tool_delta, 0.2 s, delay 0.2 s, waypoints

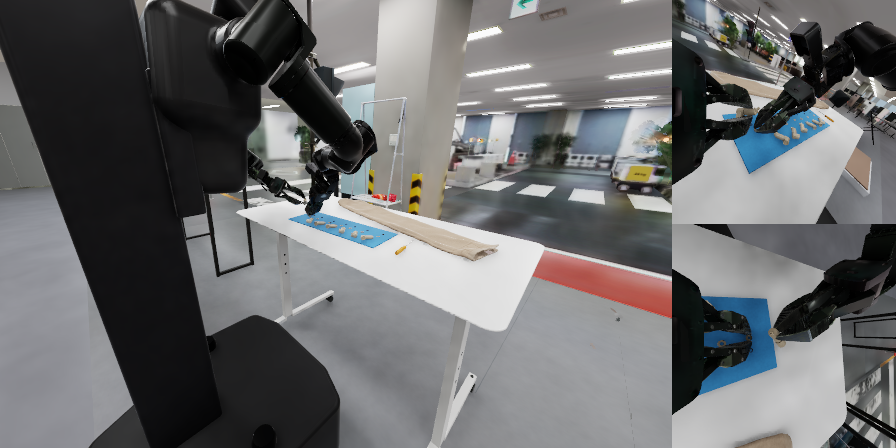R -118 341 1109, -36 82 45, 78 0 63, 12. L -154 283 1141, 88 42 -21, -47 79 -39, 15. Camera 361, 0 33 94, 100 0 0

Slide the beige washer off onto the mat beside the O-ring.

R506500492500501501507 L503501496489493485485
